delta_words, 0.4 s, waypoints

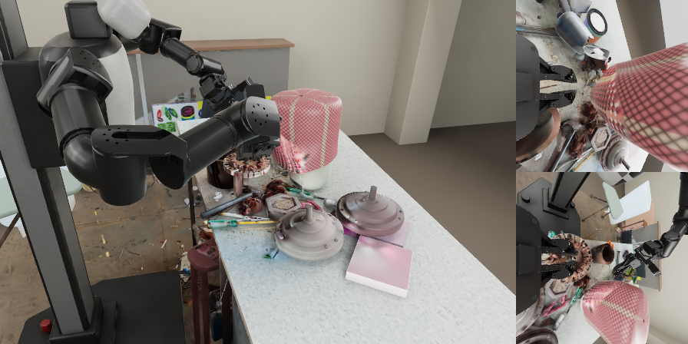R -23 496 980, -17 65 74, 98 1 22, 12. L 5 594 1298, 64 75 -16, -25 0 -97, 15. Camera 720, 1 49 87, 100 -2 0

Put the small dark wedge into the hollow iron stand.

R right 0 tipaway 0 close 12 L right 63 down 85 away 3 tipnear 3 cw 4 tipright 10 open 17
